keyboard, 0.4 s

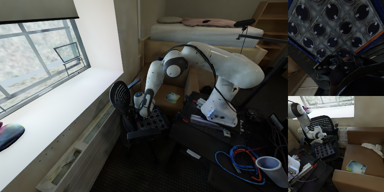R -32 871 646, 4 100 0, -47 2 -88, 45. Camera 618, 0 65 76, 100 0 0

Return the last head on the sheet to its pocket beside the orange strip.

> r4 z34
